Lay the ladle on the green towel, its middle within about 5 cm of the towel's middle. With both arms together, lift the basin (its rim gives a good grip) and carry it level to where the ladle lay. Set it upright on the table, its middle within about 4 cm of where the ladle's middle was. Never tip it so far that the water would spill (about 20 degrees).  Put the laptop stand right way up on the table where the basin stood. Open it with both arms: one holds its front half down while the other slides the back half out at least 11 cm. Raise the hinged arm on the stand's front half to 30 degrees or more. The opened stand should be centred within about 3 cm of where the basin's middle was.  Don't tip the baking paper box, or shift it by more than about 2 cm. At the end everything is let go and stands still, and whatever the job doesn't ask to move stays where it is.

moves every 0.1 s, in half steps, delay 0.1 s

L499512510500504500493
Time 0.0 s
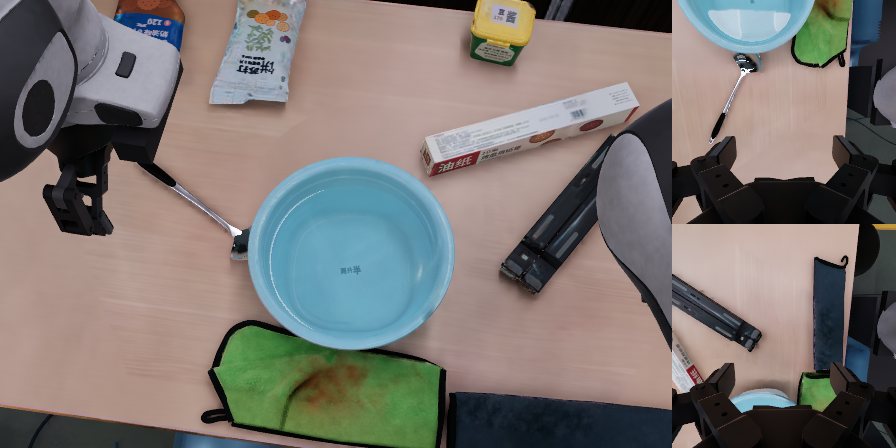C567 R571649306501600497488497401085e555560191 L448650322498600494484494401085e431560210

L498524518500508500493
L496554543502520498486
L494586563500530498492
L491622581500540498486
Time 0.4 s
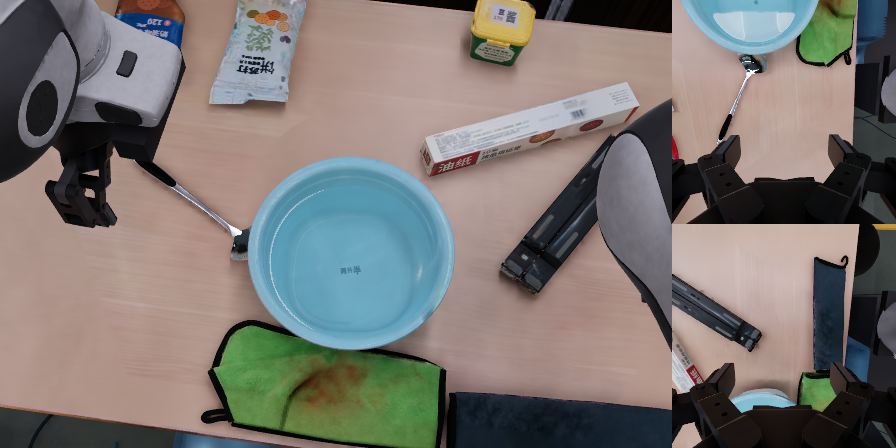C567 R571649306501600497488497401085e555560191 L448653327499600498477498403071e431558215

L488644593498546500493
L489656601496550500486
L491658605496552502493
L491646603496548502492
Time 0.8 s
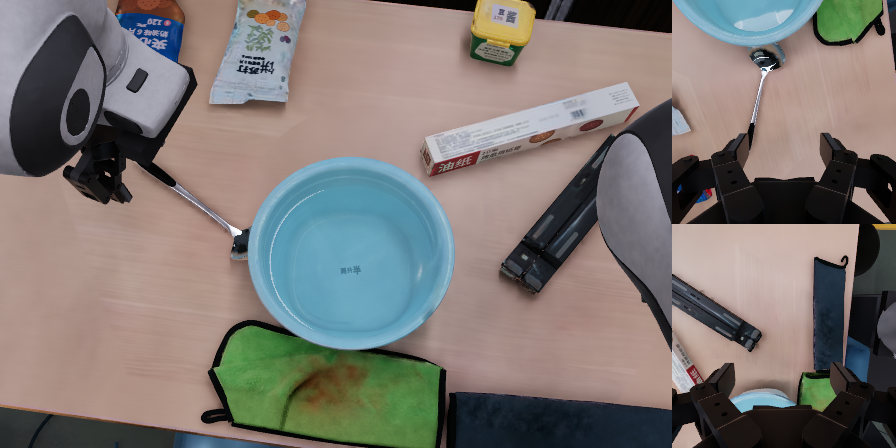C567 R571649306501600497488497401085e555560191 L447672340501600501455501411056e433554235

L491632601498546502500
L493602583498536502500
L496578565498526502500
L502546542498516500500
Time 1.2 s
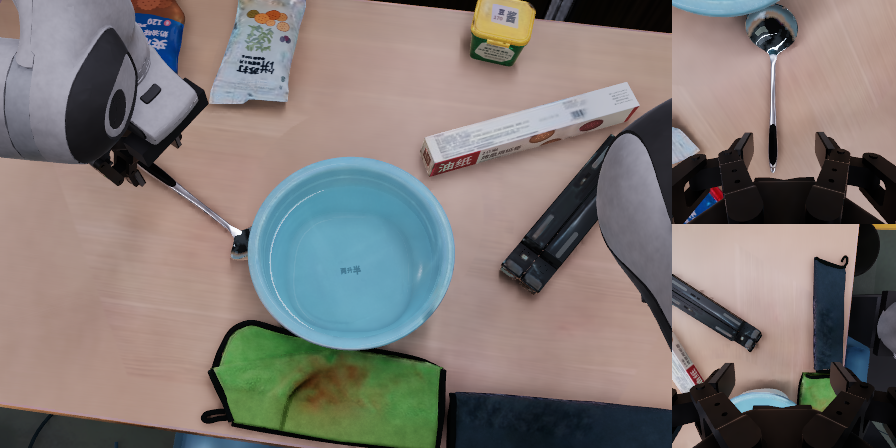C567 R571649306501600497488497401085e555560191 L445689352499600501438500421055e436554257

L504522524498508498500
L505508514
L505504508
L504506504
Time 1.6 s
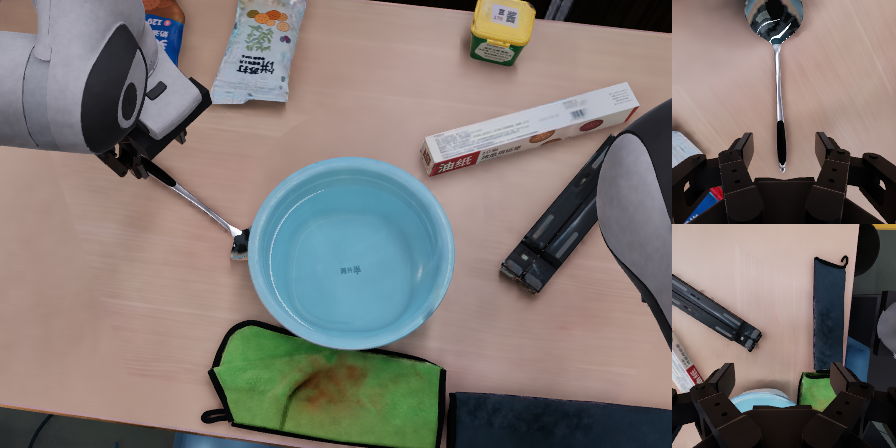C567 R571649306501600497488497401085e555560191 L445691355499600500436500423055e437555263

L504506502
L504508502
L502508502
L502506502
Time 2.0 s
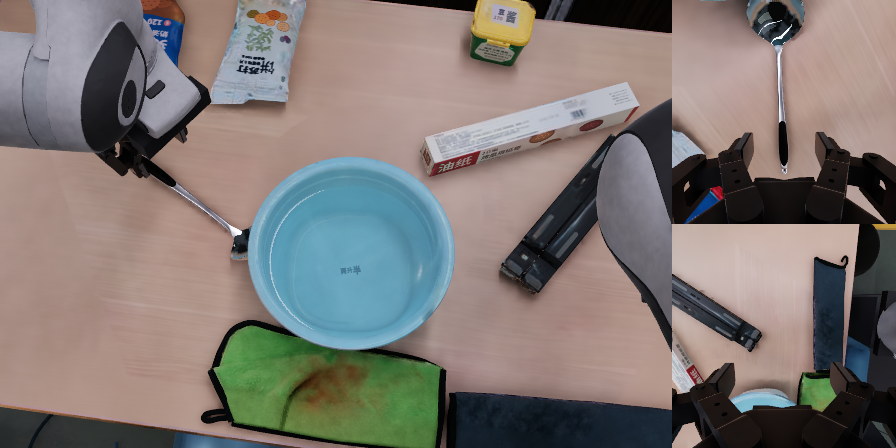C567 R571649306501600497488497401085e555560191 L445691355500600500436500423055e437555264

L500506502
hold
hold
hold
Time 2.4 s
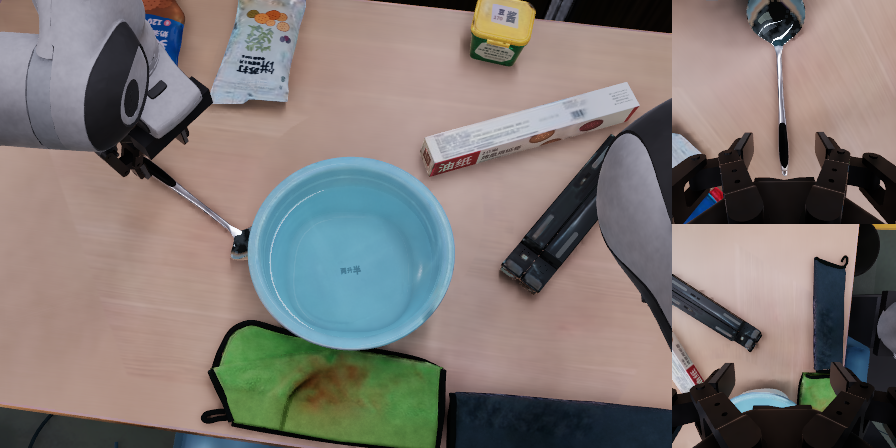C567 R571649306501600497488497401085e555560191 L445692355500600499436500424055e438555265

hold
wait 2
L500510500505500506494
L500522500509498509494
L498554502516496521492
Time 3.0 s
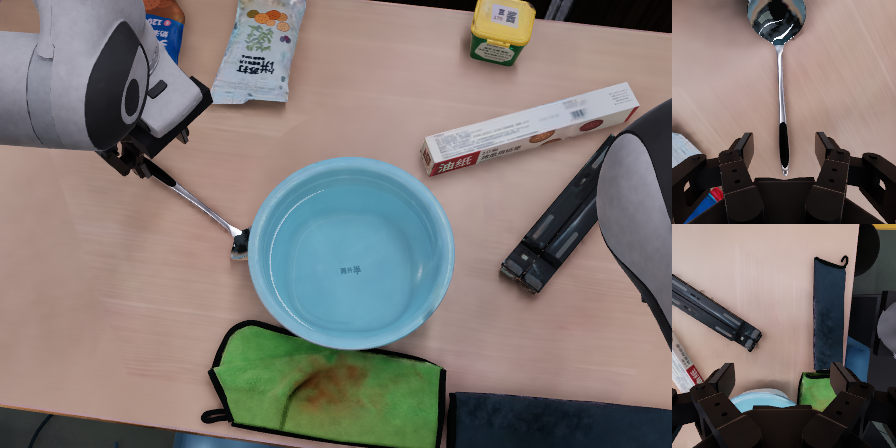C567 R571649306501600497488497401085e555560191 L445692356500600501436500424050e438556266

L496582500523494530500
L502604496523492530500
L505614493520494524500
L508604495513496513500
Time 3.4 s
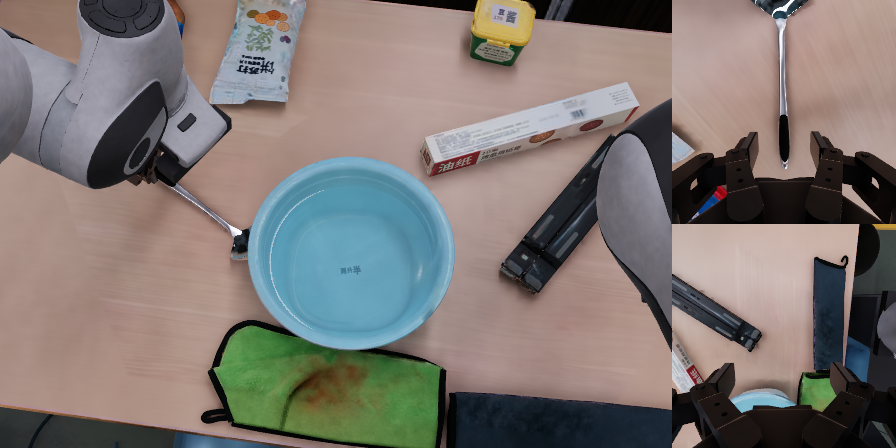C567 R571649306501600497488497401085e555560191 L444704357483598511438499422047e440559274

L504590498509498505500
L502564504
L501544508
L503526510
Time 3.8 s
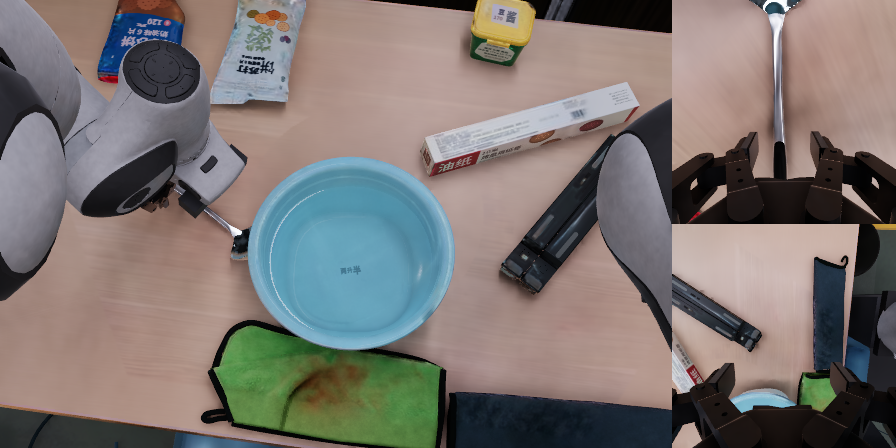C567 R571649306501600497488497401085e555560191 L444716355481597513439499421047e444563284

L507516507
L508508503
L508504501
L508502501
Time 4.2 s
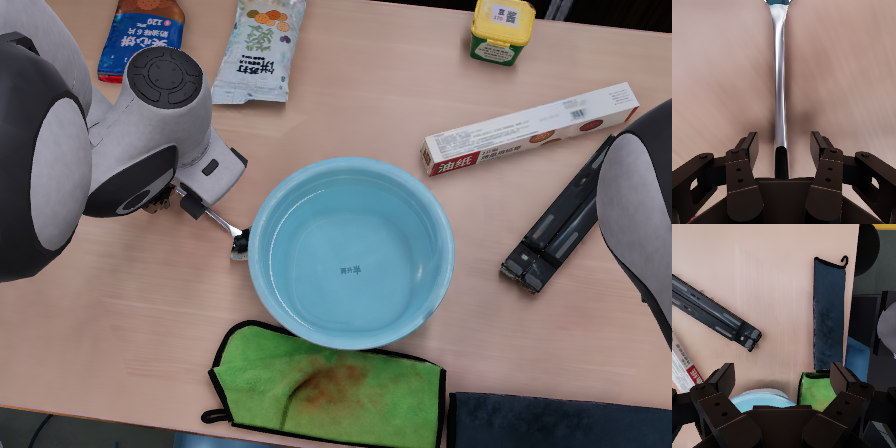C567 R571649306501600497488497401085e555560191 L444718356481597513439499421047e445565286

L508502499
L508502499
L508502499
L506504499
L504504498
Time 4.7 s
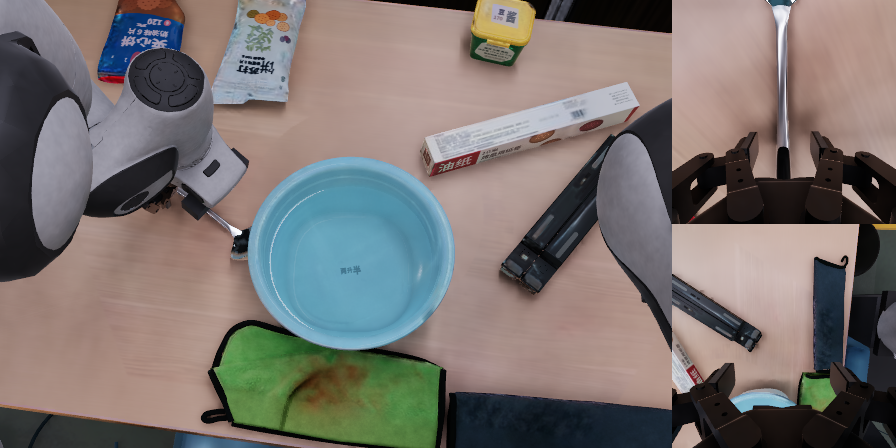C567 R571649306501600497488497401085e555560191 L445718356481597515439500421047e446565287

hold
hold
hold
L500498500500500500460
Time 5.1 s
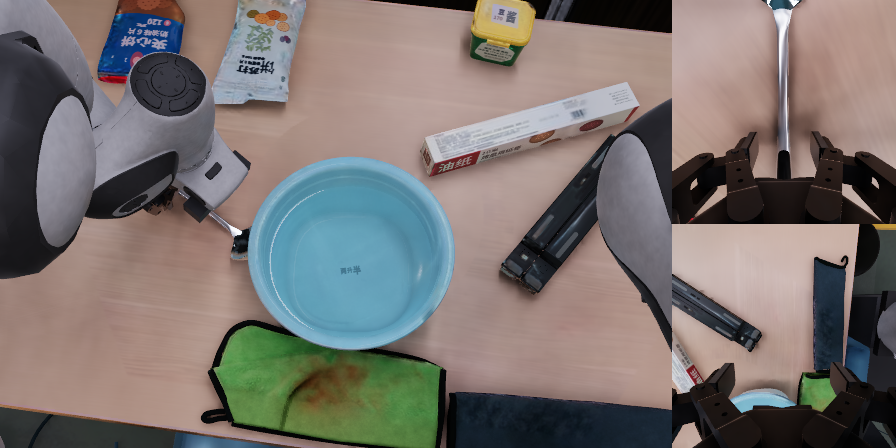C567 R571649306501600497488497401085e555560191 L445718356481597515439500421047e446566287

L500498500500500500460
L500498500500500500460
L500498500500500500469
L500498500500500500483
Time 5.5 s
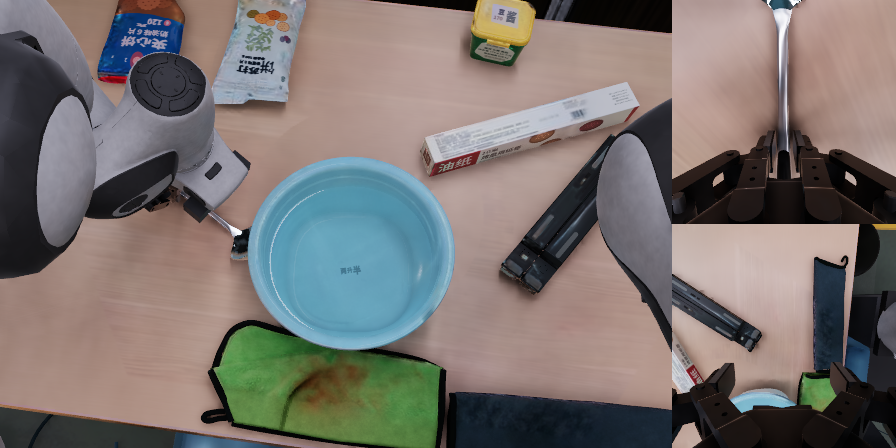C567 R571649306501600497488497401085e555560191 L445718356481597515439500421013e446566287

L500498500500500500487
L500498500500500500487
L500498500500500500487
L498492498
L498486498500502500490
L485468487500514500490
L472450478500526500490
L464424457500538500490
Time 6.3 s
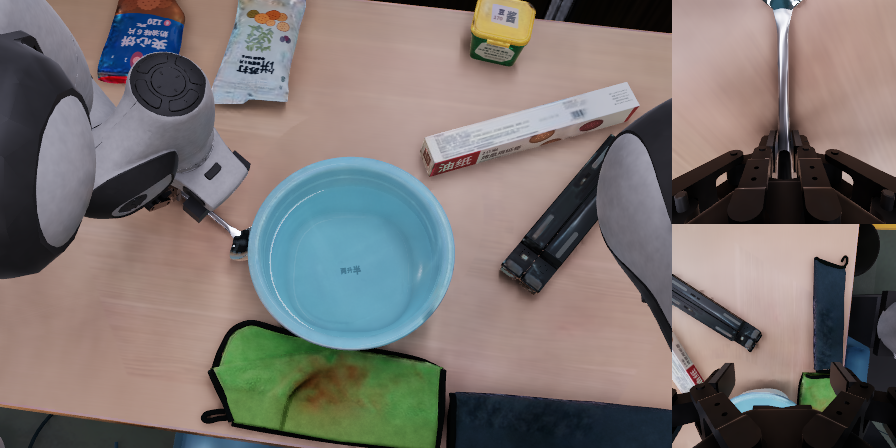C567 R571649306501600497488497401085e555560191 L444718356481597515435499424013e444564285

L458402433500546500490
L474384410500540498490
L495376394502532498490
L522380384502518498490
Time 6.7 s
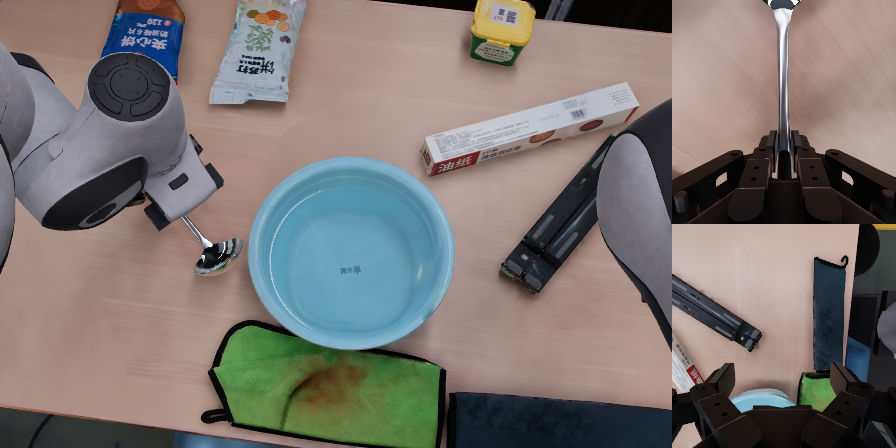C567 R571649306501600497488497401085e555560191 L440707350484597519421499438013e438558272

L543386378500508498490
L563400376500494498490
L577412377498486498490
L588428378500474498490
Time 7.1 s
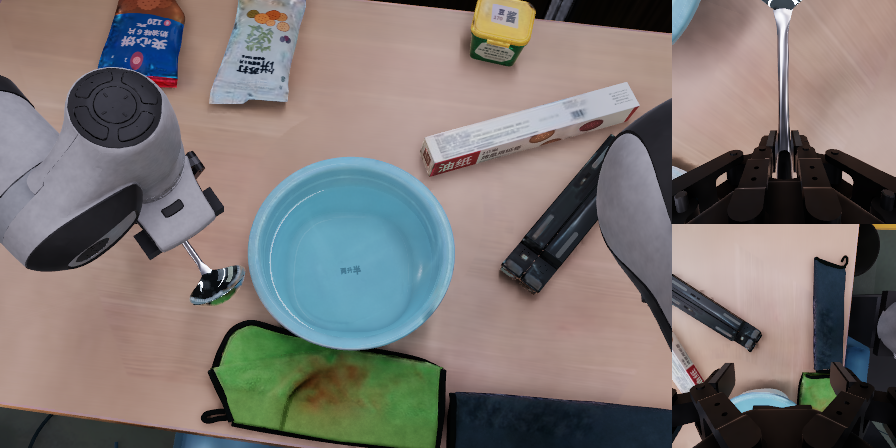C567 R571649306501600497488497401085e555560191 L448693336484597519421499438013e432553247

L590440380500466498490
L590456380500458498490
L586468380500454498490
L580484378498450500490
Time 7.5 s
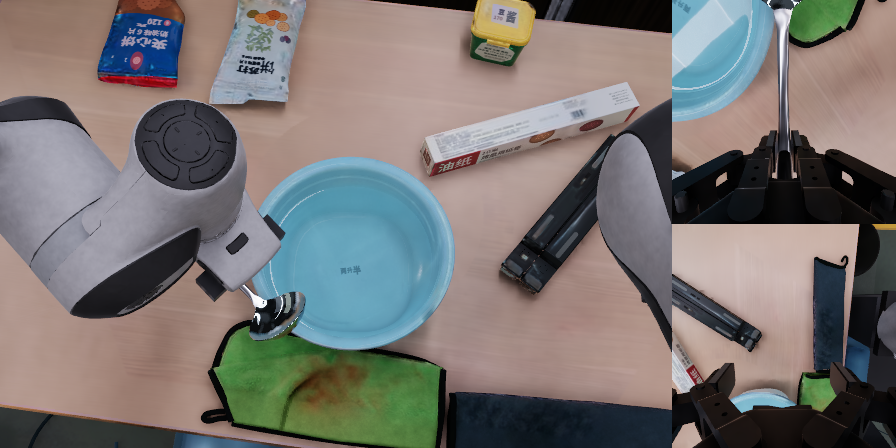C567 R571649306501600497488497401085e555560191 L463686320481597516435500424013e427554231

L575494377498448500490
L565510374498448500490
L559520372498446500490
L545534376498446500490
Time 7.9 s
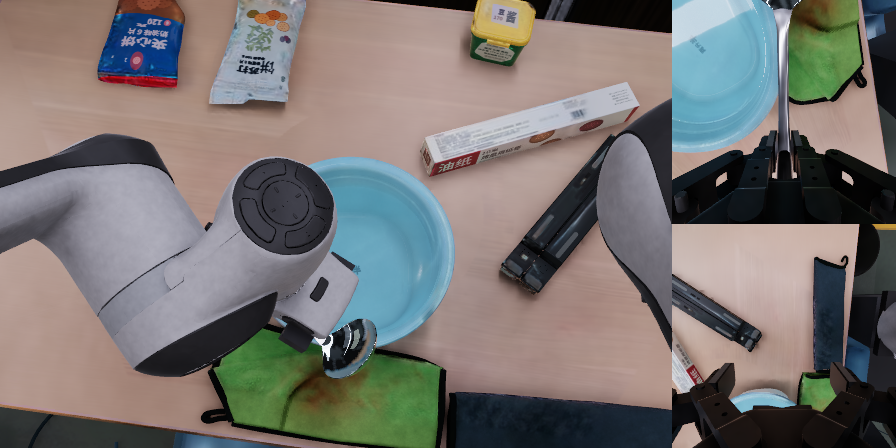C567 R571649306501600497488497401085e555560191 L476687303478597511457501409013e426555226

L538544382498446500490
L527556401496448500490
L521564418496450500490
L519572442494452501490
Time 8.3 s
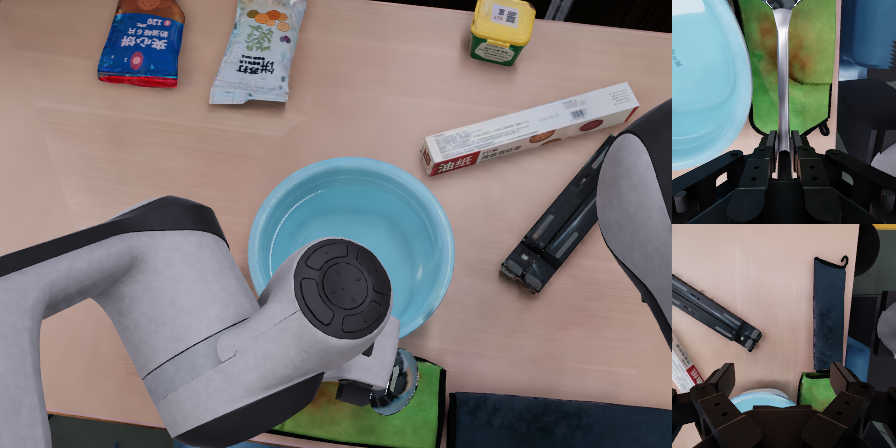C567 R571649306501600497488497401085e555560191 L483692289476597507483503402013e429555228

L518578458492454501490
L515576469492460501490
L514572479492466501490
L511560487492476501490
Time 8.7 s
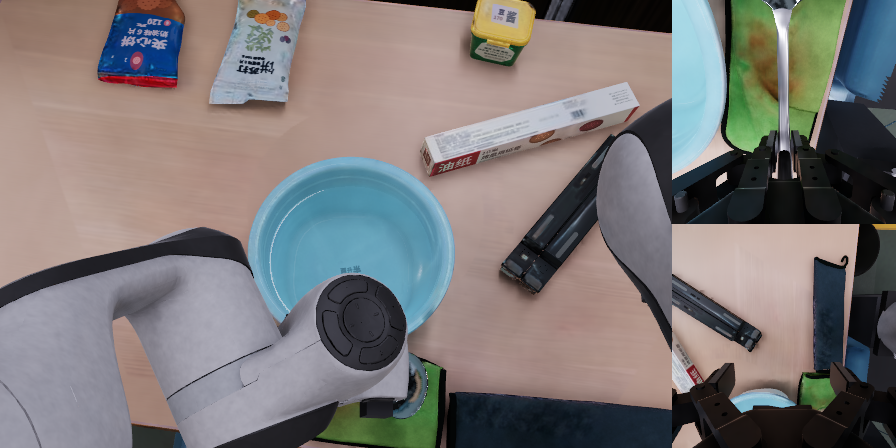C567 R571649306501600497488497401085e555560191 L485702284476597502502503400013e437553236

L509552493492482501490
L506542497494490501490
L502536502496494502490
L500526502
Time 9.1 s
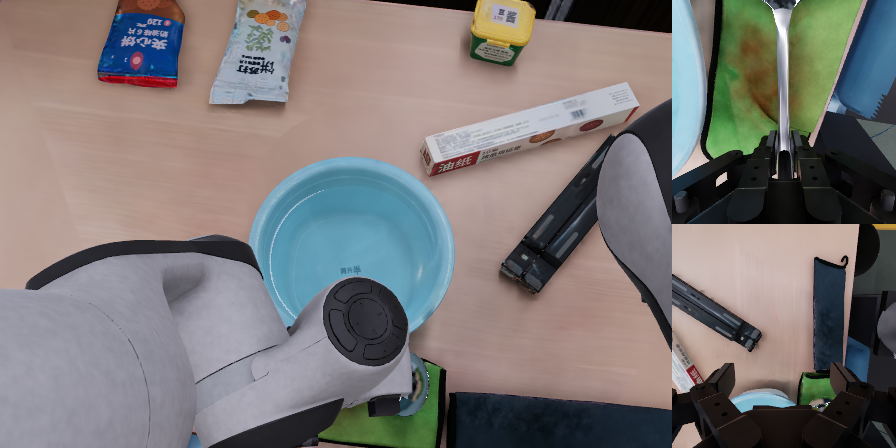C567 R571649306501600497488497401085e555560191 L486708283477597499509501400013e445553244

L498520502
L498514502
L498510502
L498506502
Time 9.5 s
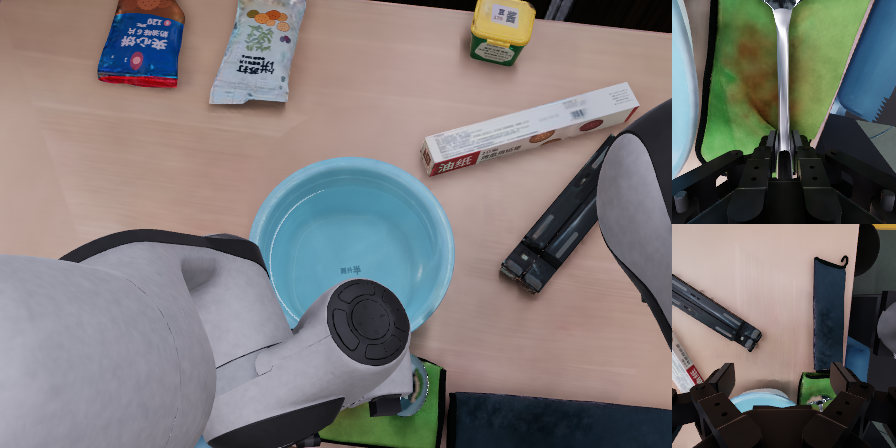C567 R571649306501600497488497401085e555560191 L486710283476597498510500400013e447553247

L498504502
L498504502
L498504502
L498504502
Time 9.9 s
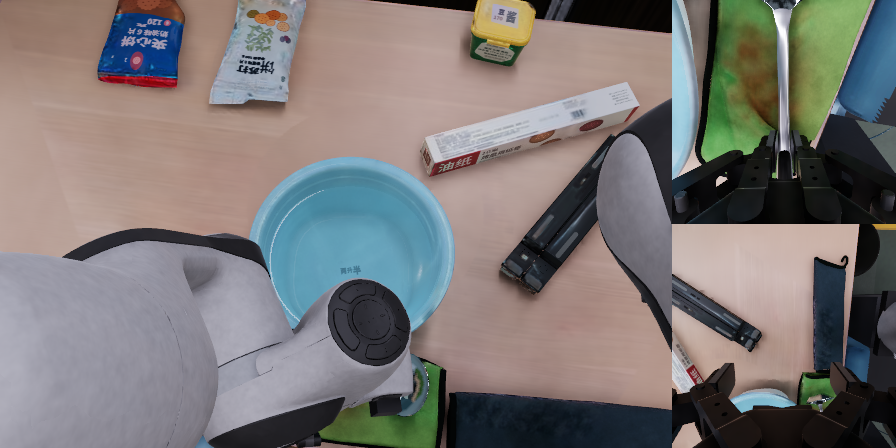C567 R571649306501600497488497401085e555560191 L486710283476597498510500400013e448554247

L498504500
hold
hold
hold
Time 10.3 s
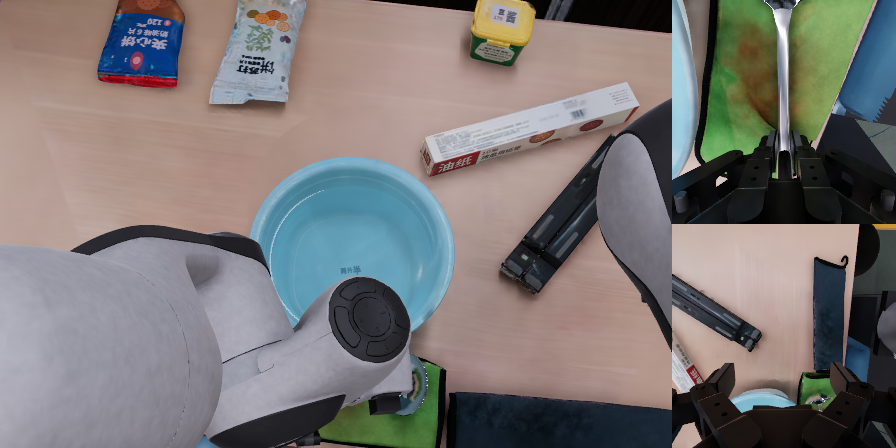C567 R571649306501600497488497401085e555560191 L486711283476597497510500401013e448554248

hold
hold
hold
L500498500500502500514
L500498500500502500513
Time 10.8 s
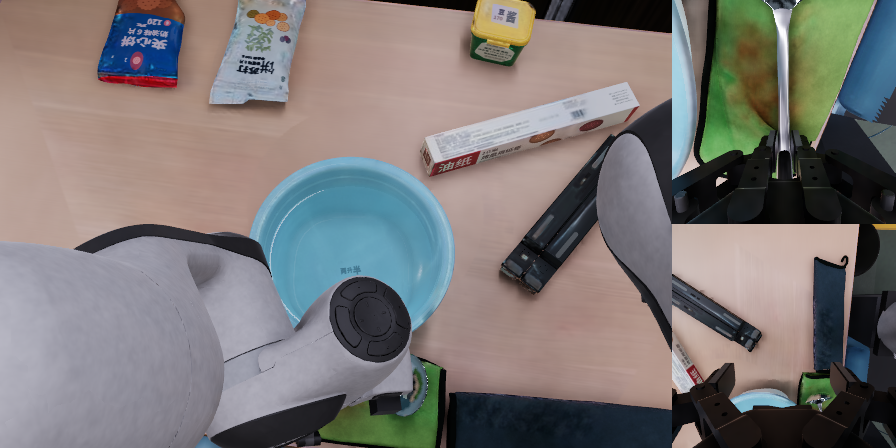C567 R571649306501600497488497401085e555560191 L486711283476597497510500401013e448554248

L500498500500500500513
L498500500500500500506
hold
hold
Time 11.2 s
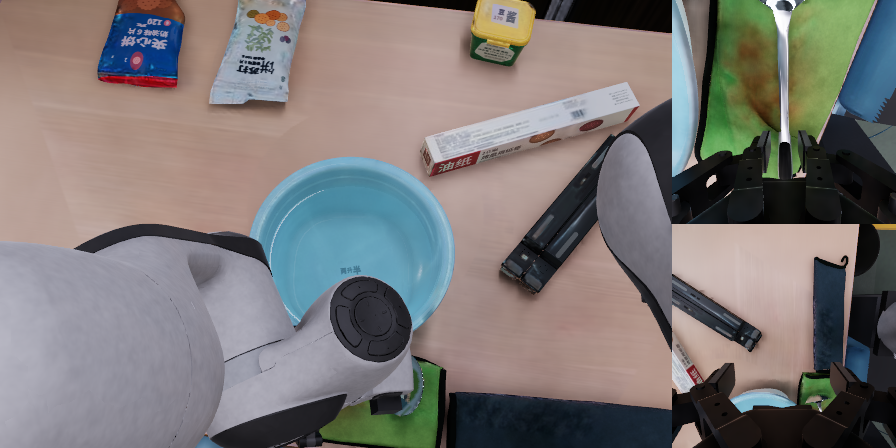C567 R571649306501600497488497401085e555560191 L486711283476597497510500401026e448554248

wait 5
R494506503500494500495 L498492500
R488512505502486502495 L498484500
R473528510504468504491 L498454500
R459542516507452505495 L498426500
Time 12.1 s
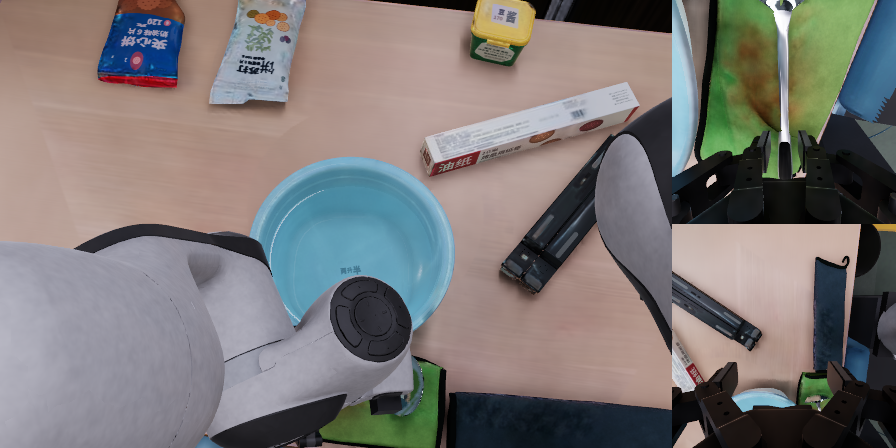C567 R570649307501600498493498400079e556560191 L486711283475597497510499401026e447554246

R445560519507438507491 L497392514502492496509
R436572520507430509495 L498370526505484491509
R432580524505424510491 L491372553507464485518
R430582526505422510495 L484384572504446480510
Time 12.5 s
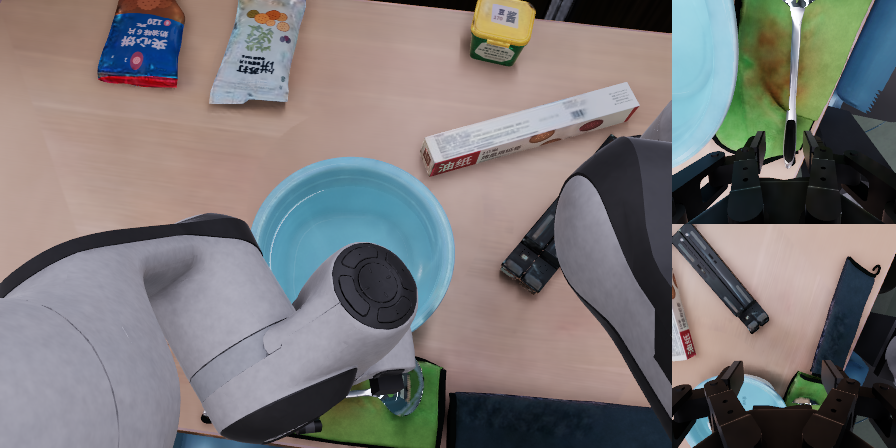C567 R562656309500600503527503404070e560560193 L485697288475597496518500402035e439553236

R430582528505422512491 L478408590504430474514
R428582530505422512495 L473428605502416472505
R428582528503422512491 L472450611500410472505
R428582528503424512495 L476464613498406472500
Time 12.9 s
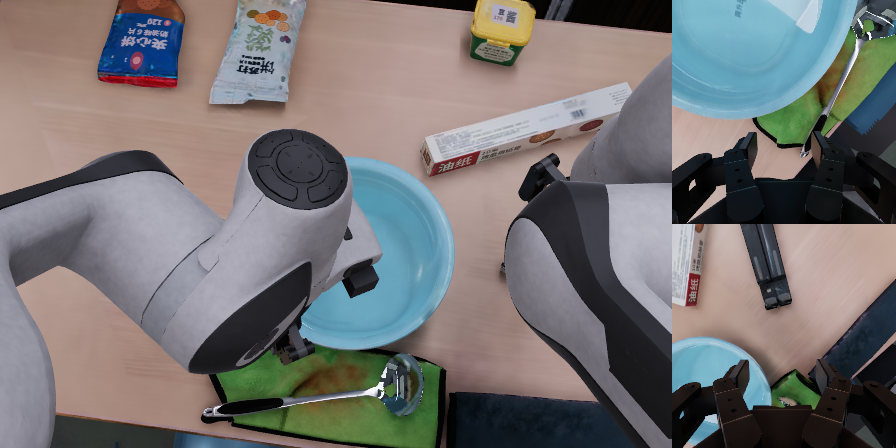C567 R552666313494600507563509423059e565557200 L480685304489599493553500415049e432554228

R428584528503424510491 L482480614498406472500
R430584530503424510495 L489496619498406472500
R434580528503428510495 L492510615498412474500
R440576527503432508500 L494518611496418476500
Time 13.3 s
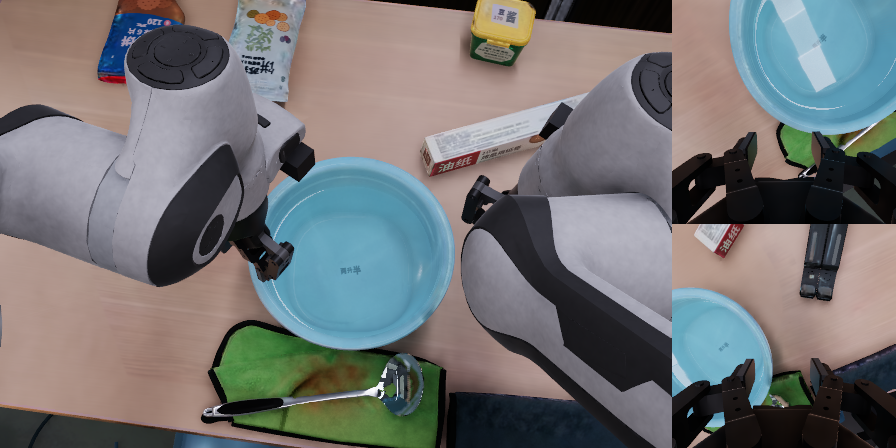C567 R541676316487599507588514454051e568554211 L474682321506600494585492449049e434553233

R456562524503448506500 L500518588496436480500
R468548523500462504500 L506514570497450484500
R482532520500478502500 L514506543497470488500
R489520517500488502500 L518500522497482492500
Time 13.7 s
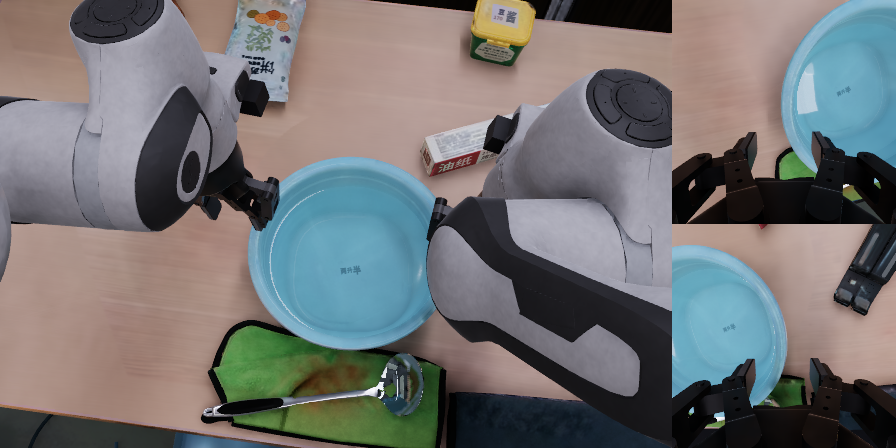C567 R536682317484599505596516476050e567553221 L472685332514599496595486474049e436553243

R495514514 L519496512499490492500
R497512510 L517496509499492494500
R497512510 L517496507499494494500
R497512510 L517496507499494494500
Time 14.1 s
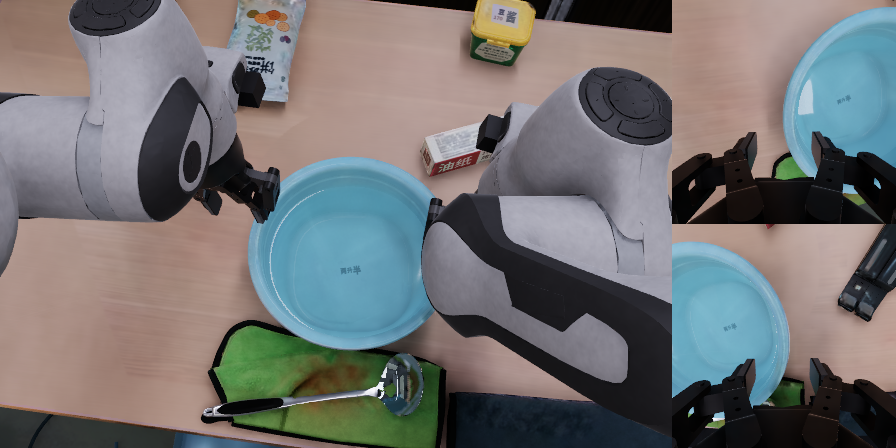C567 R535682318484599505596517478050e567553223 L472685333515599496596485476049e437553244

R497512508 L514496505499496494500
R499512506 L512498503
R498508504 L508502501
R498504502 L506502499
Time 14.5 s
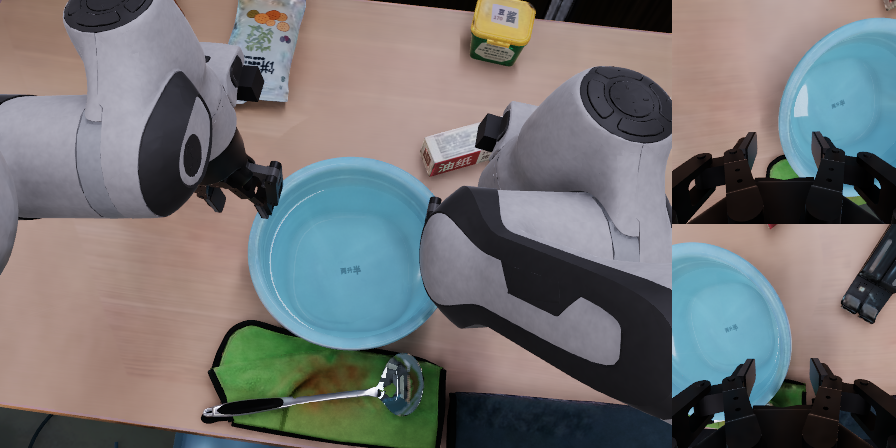C567 R535684319483598504596517478050e566553225 L473684333517598496596483479049e437553245

L506502499
L504502500
R500496498
R500496498
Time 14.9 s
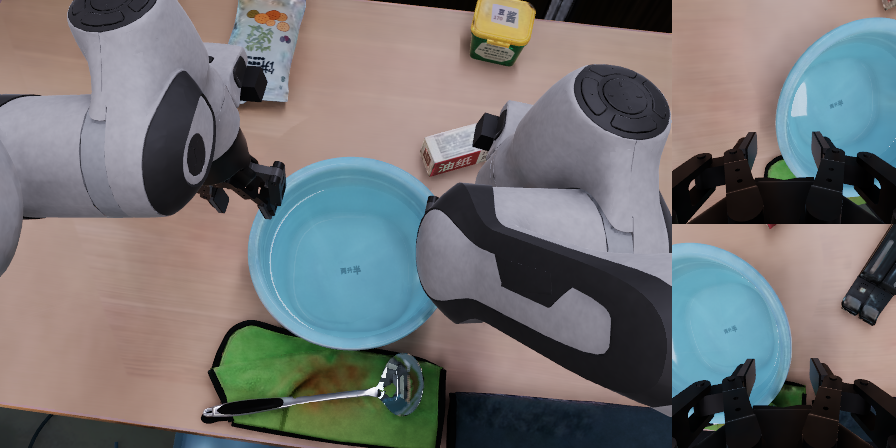C567 R535684320484599504596517478050e565553226 L474684333517598496596482479049e437553245

R500496498
R500496498
R500496498
R500496498
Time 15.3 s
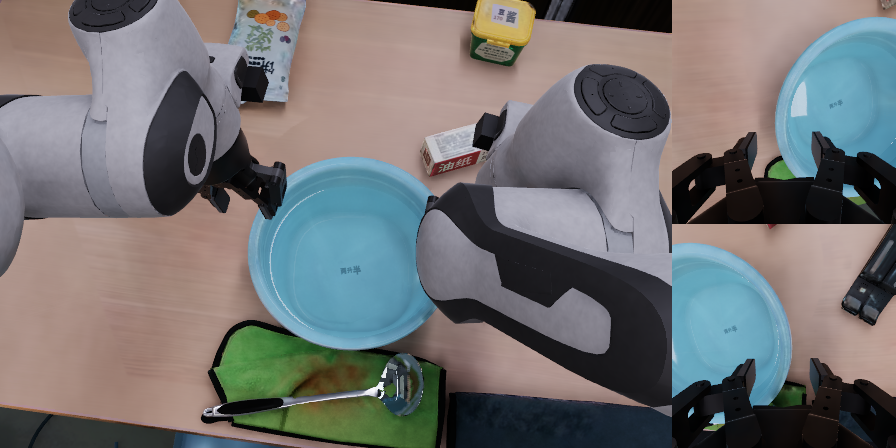C567 R535684320483599504596517478050e565553226 L474684333517598496596482478049e437553246

R500496498
R500504498 L500508500
R500512500 L500516500
R498534502 L504536500
R496556504 L508556499
R494578503 L512572495
R494592503 L511582493
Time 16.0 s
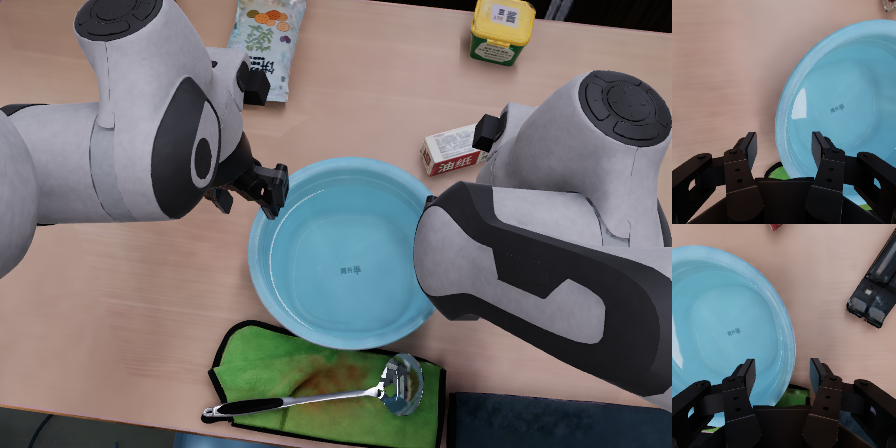C567 R534688320481598506595520478050e564553230 L475689335518598497596482478049e439553251

R494588503495500494500 L511576491
R496580502495500494500 L509564491
R498558504497500494500 L507544491
R499540508 L508526495
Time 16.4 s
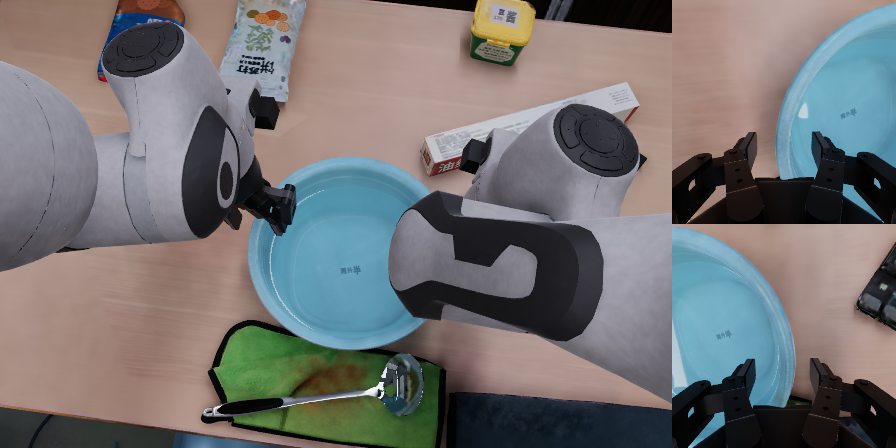C567 R533698319482598505596519477050e559554239 L476700334517598496596482478049e442554260

R501522510 L506510497
R501512508 L506500499
R501508508 L506496499
R501508506 L506496499
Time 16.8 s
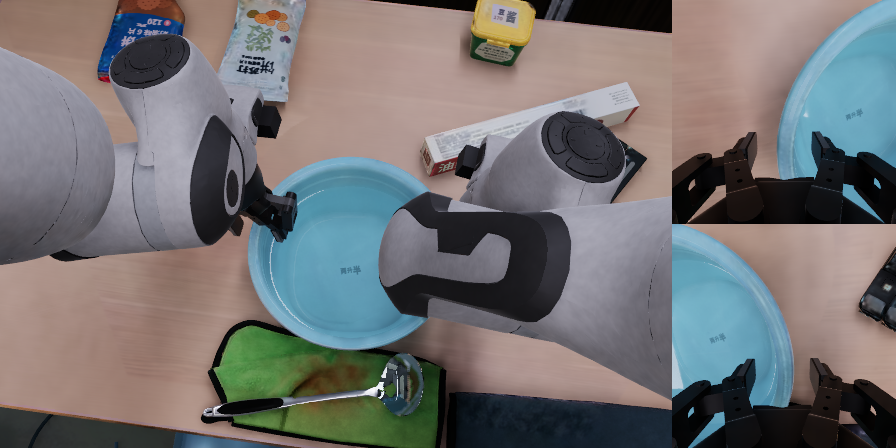C567 R533700320483598505596518477050e556554242 L476702333517598495596482478049e443555262

R500510504 L506496499
R500510504 L506496499
R500510504 L504496500
R500508502 L502496500
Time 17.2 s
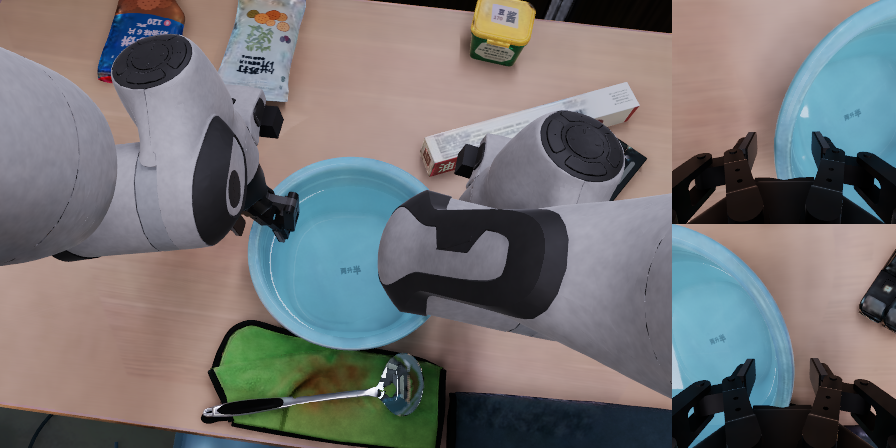C567 R533701320483598505596518477050e556555243 L477702333517598496596482478049e444555262

R500504502
hold
hold
hold
